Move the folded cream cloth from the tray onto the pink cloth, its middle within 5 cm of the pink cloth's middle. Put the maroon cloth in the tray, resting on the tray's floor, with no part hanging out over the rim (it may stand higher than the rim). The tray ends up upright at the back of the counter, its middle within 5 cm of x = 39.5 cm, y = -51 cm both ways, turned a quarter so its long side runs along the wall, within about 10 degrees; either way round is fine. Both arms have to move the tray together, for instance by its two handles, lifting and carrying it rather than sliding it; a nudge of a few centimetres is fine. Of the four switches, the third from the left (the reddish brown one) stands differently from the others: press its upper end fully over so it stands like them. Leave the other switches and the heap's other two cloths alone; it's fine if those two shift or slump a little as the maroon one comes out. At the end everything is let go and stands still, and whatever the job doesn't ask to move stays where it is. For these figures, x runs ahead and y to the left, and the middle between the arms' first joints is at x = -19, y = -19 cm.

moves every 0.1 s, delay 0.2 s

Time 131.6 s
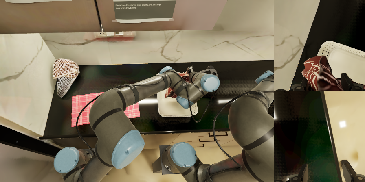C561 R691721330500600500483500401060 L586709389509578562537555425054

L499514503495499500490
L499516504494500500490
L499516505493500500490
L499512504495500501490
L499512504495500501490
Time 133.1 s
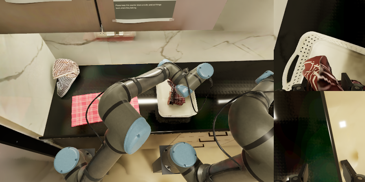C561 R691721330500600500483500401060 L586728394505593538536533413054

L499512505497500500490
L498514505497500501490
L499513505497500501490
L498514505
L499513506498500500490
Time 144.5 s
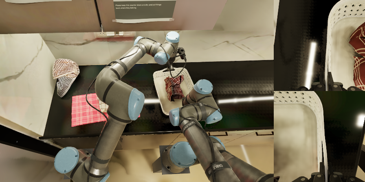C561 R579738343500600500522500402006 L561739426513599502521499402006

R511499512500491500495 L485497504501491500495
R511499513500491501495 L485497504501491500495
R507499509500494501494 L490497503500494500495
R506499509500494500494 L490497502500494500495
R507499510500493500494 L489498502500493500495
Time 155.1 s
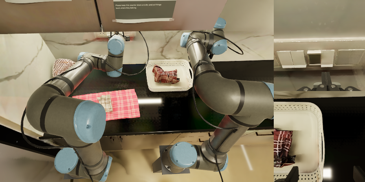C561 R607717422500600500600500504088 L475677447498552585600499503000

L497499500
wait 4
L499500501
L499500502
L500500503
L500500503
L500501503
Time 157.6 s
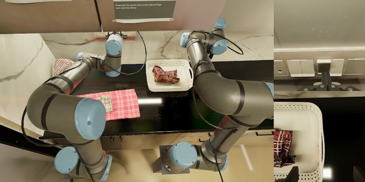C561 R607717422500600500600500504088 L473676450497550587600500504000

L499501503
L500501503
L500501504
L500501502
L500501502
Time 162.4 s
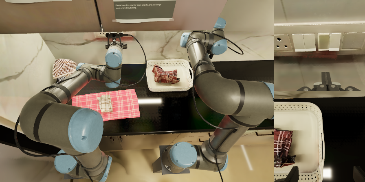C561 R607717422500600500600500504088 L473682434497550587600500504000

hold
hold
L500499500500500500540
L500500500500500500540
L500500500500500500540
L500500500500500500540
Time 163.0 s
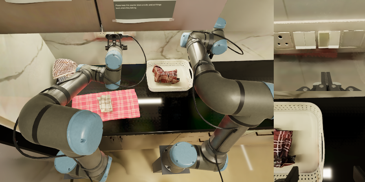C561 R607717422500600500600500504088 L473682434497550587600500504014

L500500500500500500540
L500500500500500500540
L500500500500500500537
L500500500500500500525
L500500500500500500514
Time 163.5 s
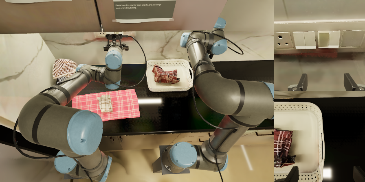C561 R607717422500600500600500504088 L473682434497550587600500504074

hold
hold
hold
hold
hold
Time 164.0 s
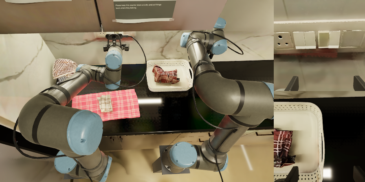C561 R607717422500600500600500504088 L473682434497550587600500504088

hold
hold
hold
hold
hold
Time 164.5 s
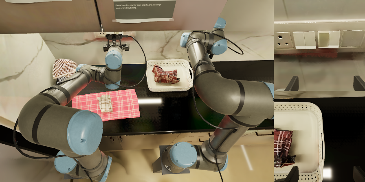C561 R607717422500600500600500504088 L473682434497550587600500504088

hold
hold
hold
hold
hold
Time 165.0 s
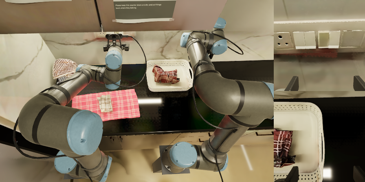C561 R607717422500600500600500504088 L473682434497550587600500504088

done
